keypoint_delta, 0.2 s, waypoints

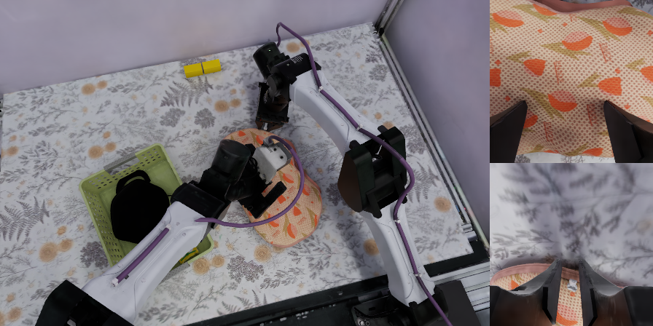R 48 755 382, -17 97 18, 97 20 -11, 20. L 38 705 199, 64 67 37, 57 -9 -82, 76. Camera 772, 0 94 34, 100 0 0

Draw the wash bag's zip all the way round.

R470496500459482490447490515 L495517492493511485487518491
